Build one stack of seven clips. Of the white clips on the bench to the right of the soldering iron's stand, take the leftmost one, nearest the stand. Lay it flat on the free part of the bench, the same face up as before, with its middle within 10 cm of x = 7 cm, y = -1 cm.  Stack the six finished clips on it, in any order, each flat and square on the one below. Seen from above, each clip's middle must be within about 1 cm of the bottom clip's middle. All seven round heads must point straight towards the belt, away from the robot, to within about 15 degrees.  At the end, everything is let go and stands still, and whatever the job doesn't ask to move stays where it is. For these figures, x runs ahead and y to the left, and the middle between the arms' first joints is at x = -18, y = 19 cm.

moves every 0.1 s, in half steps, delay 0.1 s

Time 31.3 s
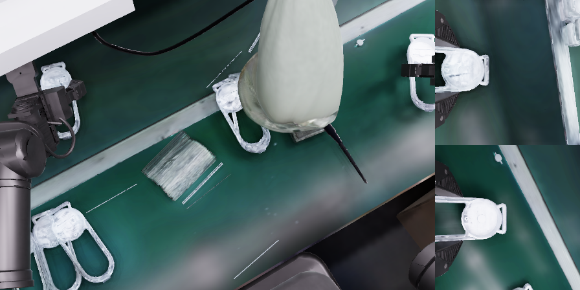C574 R610754362502591541600500495064e631688262 L419762358487582556597500523064e431690240

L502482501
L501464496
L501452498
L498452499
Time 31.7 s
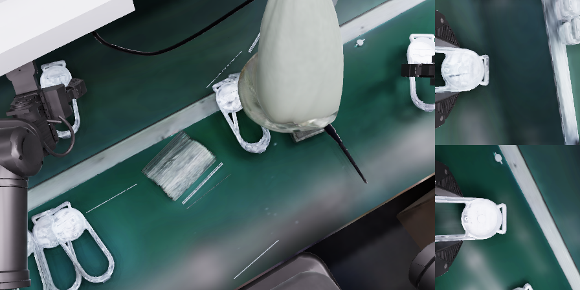C574 R610754362502591541600500495064e631688262 L420757357487582555597500523064e430690240

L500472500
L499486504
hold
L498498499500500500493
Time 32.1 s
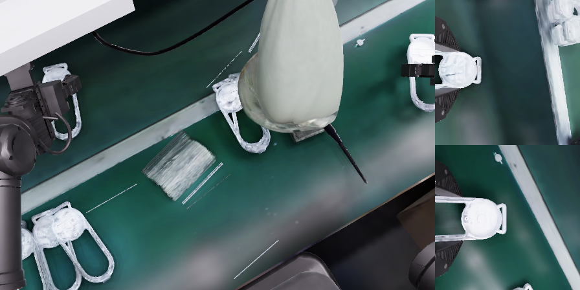C574 R610754362502591541600500495064e631688262 L420753358487582556597500523050e429689239

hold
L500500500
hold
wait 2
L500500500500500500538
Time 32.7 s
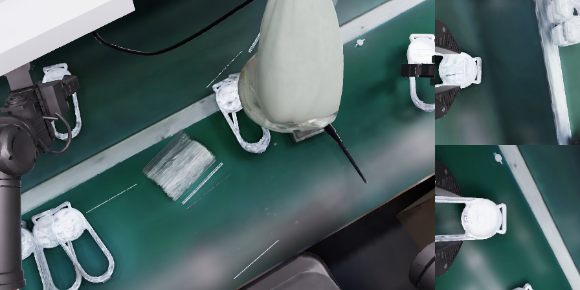C574 R610754362502591541600500495064e631688262 L420753358487582556597500523046e429689239

L500500500500500500538
L500500500500500500528
L500500500500500500511
hold
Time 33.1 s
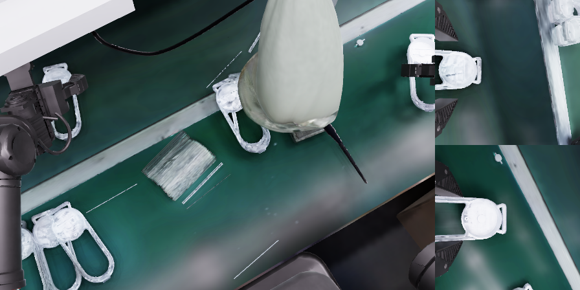C574 R610754362502591541600500495064e631688262 L420753358487582556597500523082e429689240

hold
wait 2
L504508484484500496500
L508514469471500493500
L507508471466500493500
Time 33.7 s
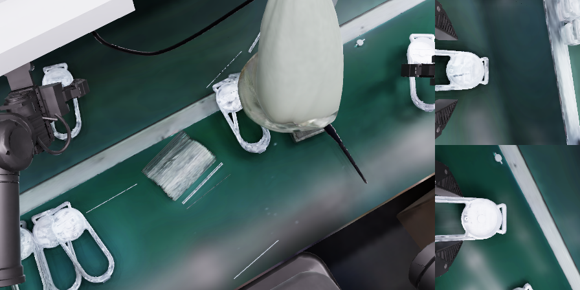C574 R610754362502591541600500495064e631688262 L421755354489587549597500522083e430686242

L505510472466500493500
L500506483480500496500
L496510488487500499500
L500522485487500499500
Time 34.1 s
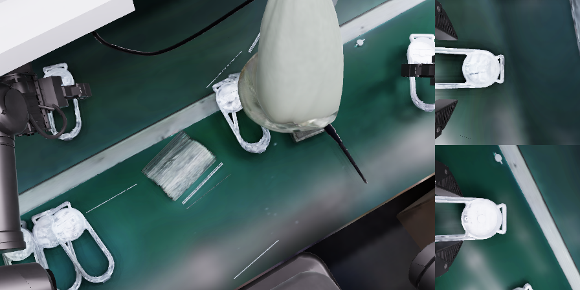C574 R610754362502591541600500495064e631688262 L422758349494595531597499522083e435674253

L503516488489500500500
L498512495
L494512498
L498514499
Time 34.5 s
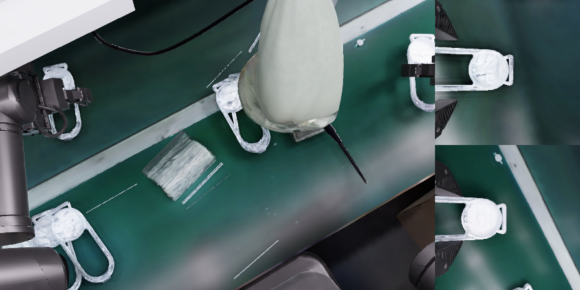C574 R610754362502591541600500495064e631688262 L422761348494596527597500522083e440669257

L500514500
L502514501
L500508500
L498502499500500500464e496498499
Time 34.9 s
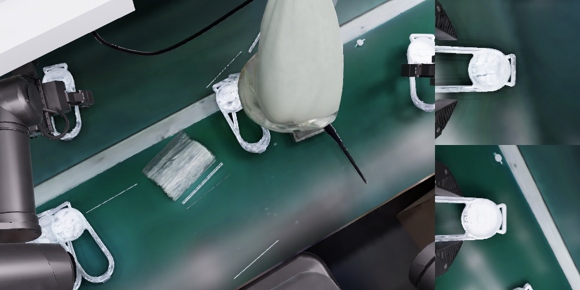C574 R610754362502591541600500495064e631688262 L422763348494596527597500522083e442669258

L498500499500500500464
L494500500499500502472
L497500501499500502485
L497500501501500503485e493504495
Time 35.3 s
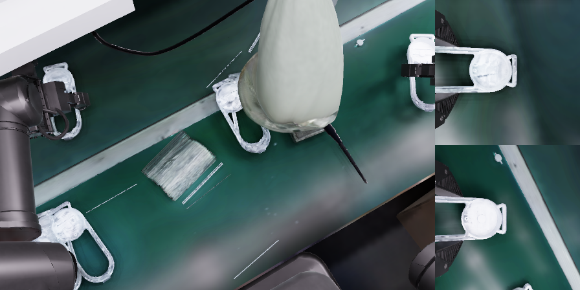C574 R610754362502591541600500495064e631688262 L422764348494596527597500522064e442668258

L500500500502500501485e490506494
L503504497e498498499
L486502497498502506490e510492506
L486502497e509496506
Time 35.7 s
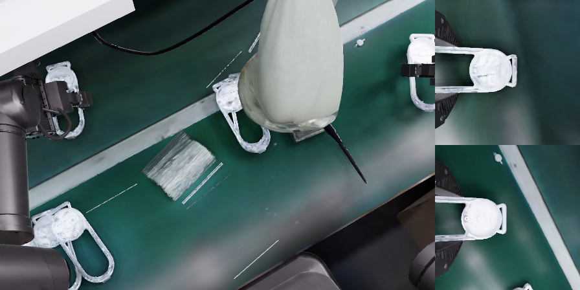C574 R610754362502591541600500495064e631688262 L424764348496596528598498522064e440669258

L488500497
hold
hold
hold
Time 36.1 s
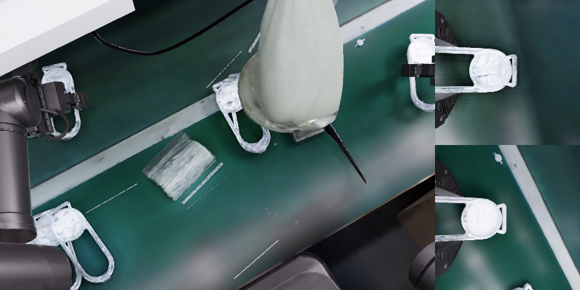C574 R610754362502591541600500495064e631688262 L422764348494596527597500522064e441668258

hold
hold
hold
L502496501
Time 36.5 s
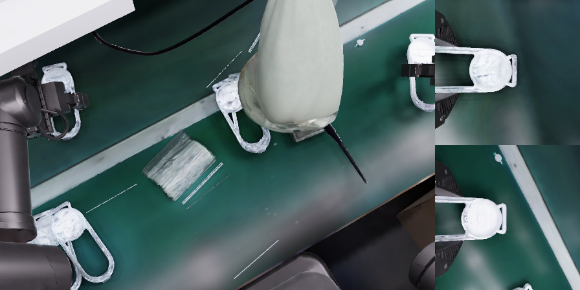C574 R610754362502591541600500495064e631688262 L422764348494596527597500522064e441668258

L503492499
L500490500
L499492497
L500496500
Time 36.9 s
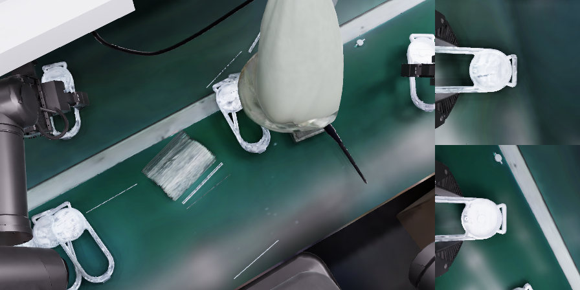C574 R610754362502591541600500495064e631688262 L422762348494596527597500522064e440669257

hold
hold
hold
hold
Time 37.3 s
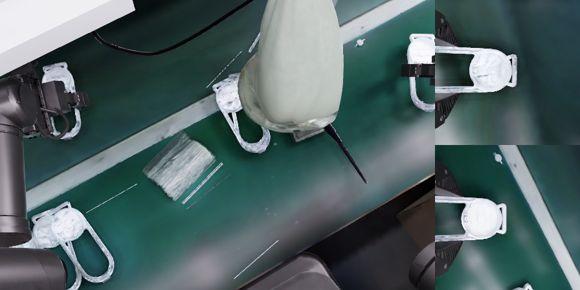C574 R610754362502591541600500495064e631688262 L422762348494596527597500522064e438670256

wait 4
R498500488498498499490 L506494491
R496500477498496499490 L511488483
R495502470498496499490 L517490479
R495502468498496499490 L520490482
R496500477 L516494487
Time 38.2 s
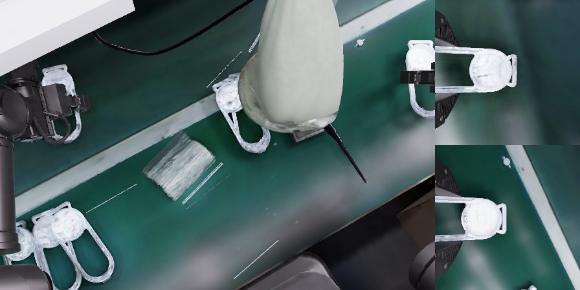C574 R609754357501592540600500497064e632688259 L424760345493596527597501523064e433674252

R498500478498496499490 L511498487
R495500474498494499490e513488484 L513500484
R494502472497494501490e514486480 L511500483e479512481
R495502470498494499490 L511500483e479508481
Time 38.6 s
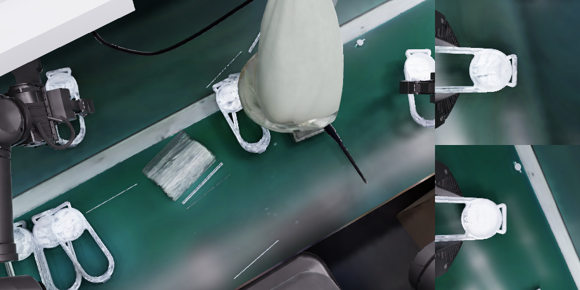C574 R608754351500592538600500501064e633688255 L428758342495596527597498523064e430679248

R496500471498496499490 L503500482
R495502470498496499490 L511498483500498500490
R496500471498494499490 L514500482
R497500475e512484485 L510502487
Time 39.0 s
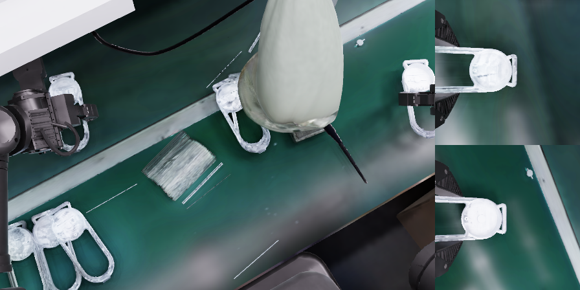C574 R606754346499593537600500504064e634687251 L428758339493596527597500523064e427681244

R497500475498496499490e512482485 L510502487e486502486
R495502470496494499490 L510502485e482504485
R495502470496494499490 L503504482499498504490
R494500472 L513502484
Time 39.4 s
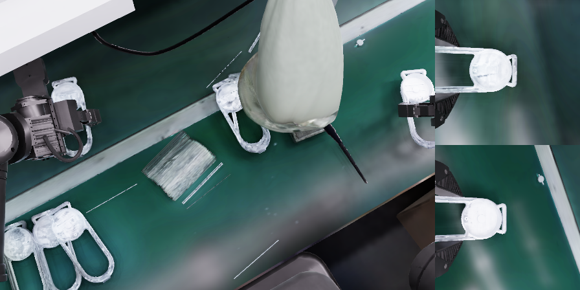C574 R605754341498593536600499508064e636685248 L430757336493596527597500524064e425683241

R494500472498496499490 L513504484
R495502470498494499490e511484478 L508502484
R495500470497494501490e512480479 L510502485500498500490
R497500469 L510502485e487506484
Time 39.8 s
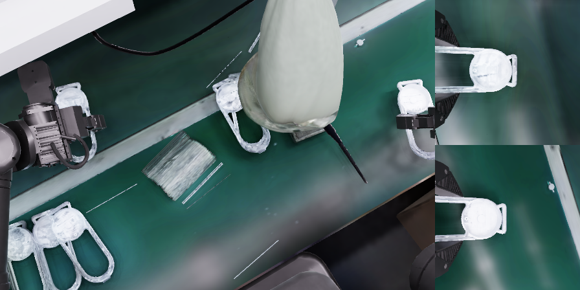C574 R604754334497594534599499512064e636683243 L432758333492596527597501525064e424686238

R496500473498496499490 L510502485501498498490e485504483
R495502470498494499490 L505504483
R495500470498494499490 L513504484498498499490
R495500470498494499490e509480482 L513504484
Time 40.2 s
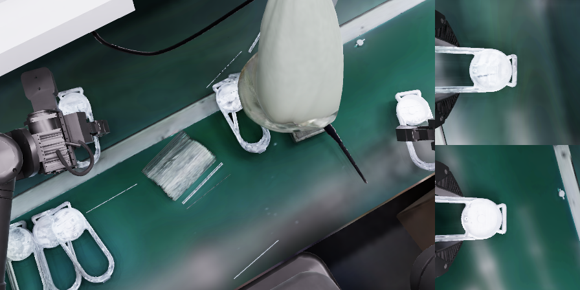C574 R603754329496594533599499515064e637682240 L434758331492596527597500526064e423688235

R494500472498494499490e511476483 L510500485
R497502469496496499490 L508502484
R495502470498496499490 L508502484500498500490
R494500472498494499490 L510502485
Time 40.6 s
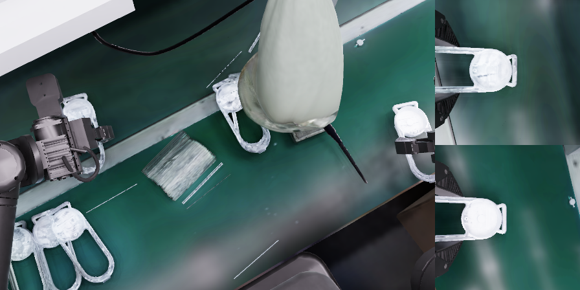C574 R601754324495595532598499518064e638679236 L436758328492596526596501527064e423690233

R494500472498494499490 L512502485501498498490
R496500473498496499490 L510502485
R495500470498496499490e507476481 L509502482500498500490
R495500470498494499490e509472482 L511502483
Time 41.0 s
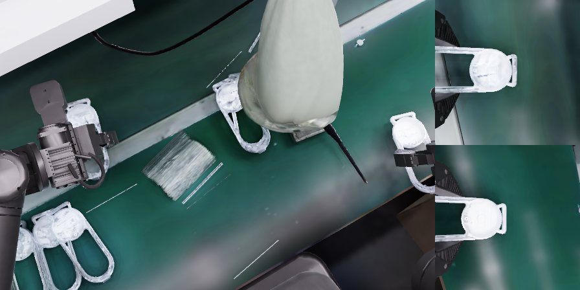C574 R600754318494595530598499522064e638678232 L438758325492596526596500528064e423693230

R495502468496494499490 L510502485500498500490
R495502470498496499490 L510502485
R495500470498494499490 L510502485501498498490
R495500470497494501490 L510502485e489500485
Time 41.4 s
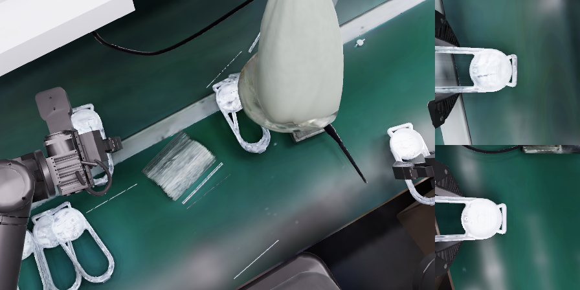C574 R598754311493596528596499526064e639674227 L441758322491596527596500529064e422695227

R496500473498496499490 L508500484498498499490e486498486
R495500470498496499490e504476484 L509500482
R495500470498494499490e506474485 L510500485500498500490
R496502466496494499490 L511504483
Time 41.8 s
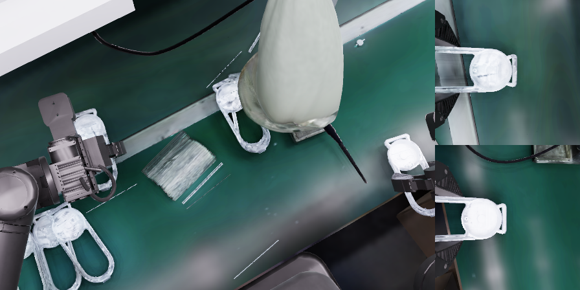C574 R597754306492596527596500529064e639672224 L442758319491596526595500531064e421695225

R495502470496496499490 L511504483
R495500470498496499490 L510502485e486496486
R495500470498494499490 L508500484500498500490e484492485
R493502467496494500490e502478484 L508500484
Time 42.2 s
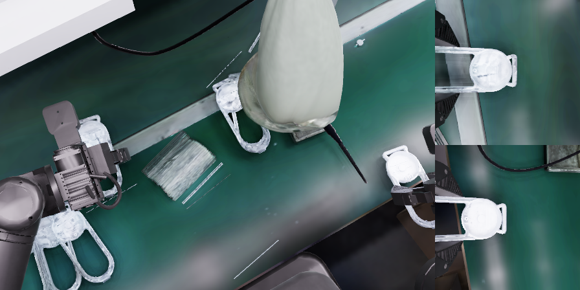C574 R596754300492596526595499532064e638669220 L444758316491596526595500532064e420696222

R491500473498494499490 L510500485500498500490
R489500472498494499490 L512504481
R484502470497494501490 L514504482e487494489
R484502470496494499490 L510502485e483490489
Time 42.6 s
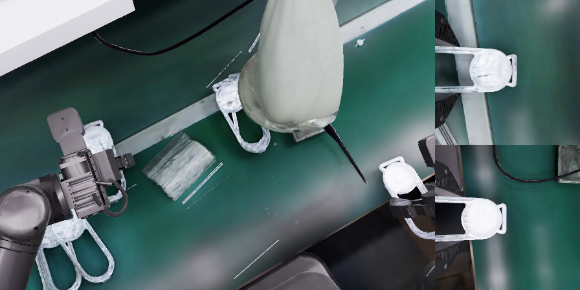C574 R594754295491597524593499537064e638666217 L447758313491596526594500533064e419696219

R482502469496494499490 L508500484499498502490
R483502472497494501490 L512500485
R484502470497494501490e502480490 L514504482
R486502471496494499490e504480495 L511504483e485490488
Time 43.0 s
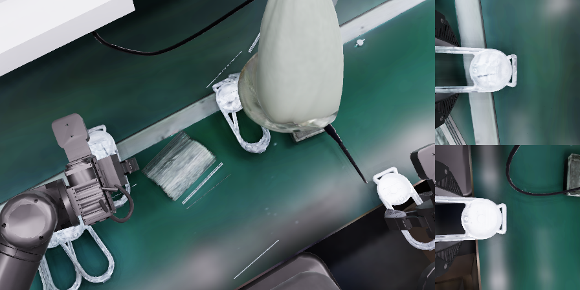C574 R591754290491597522591500540064e638665215 L449758310490596526594501534064e417695217

R481502473496492499490 L511502483e483486489
R476502478498492499490 L508500484500498500490
R476502480498492499490 L511500483
R474502479498492499490 L512504481
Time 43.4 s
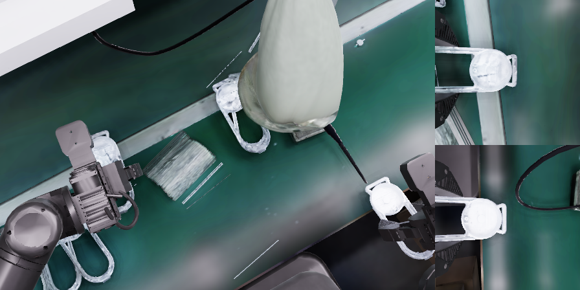C574 R588754286491597521590499544064e638663215 L450758307490596526593500535064e415694216

R471500480498492499490 L511502483e488490493
R471500482498490499490e509500521 L511502483500498500490e483486493
R472500483498490499490e510500523 L510500485
R475502482498492499490 L513500484
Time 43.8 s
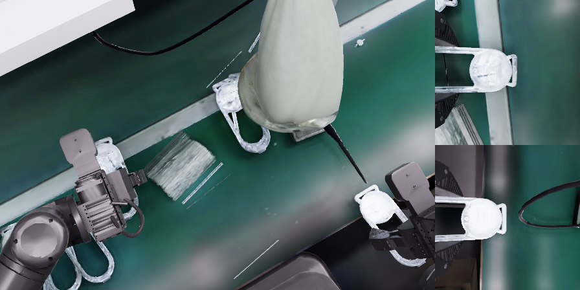C574 R583754282491598519587498550064e639664218 L452758304490596526593500537064e413693214

R472502483498492499490 L508502484
R469500486498492499490 L509504482498498499490
R466500487498492499490 L511504483e489488496
R468500489498492499490 L512502481e486484497
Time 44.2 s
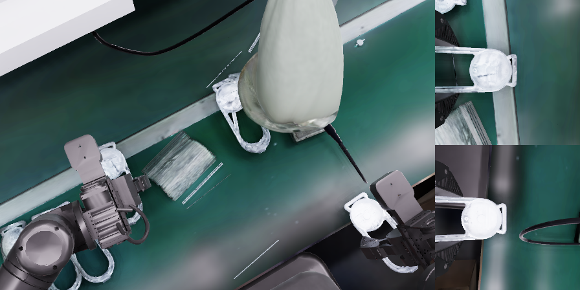C574 R578754279492598518584497554064e640666222 L454758302490596525593500537064e413694212

R466500489498490499490 L508500484499498502490
R468502489500490500490 L511500483
R470502488497492501490 L514502482
R472500489498494499490 L511504483e489488496
